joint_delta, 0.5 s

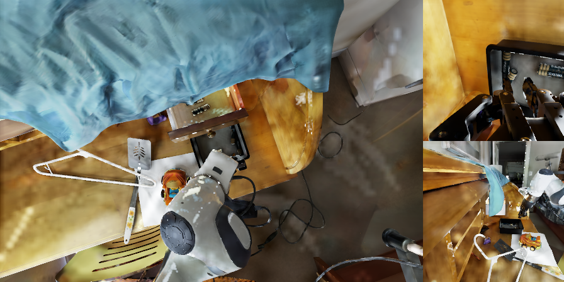R joints 21 23 -42 -137 -49 183 17, 561 -180 112, 38 -33 -86, -22 88 -43, 14. Camera 544 -123 773, 10 0 -99, 0 -100 0

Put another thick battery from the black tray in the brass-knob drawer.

R588613423536500543552500
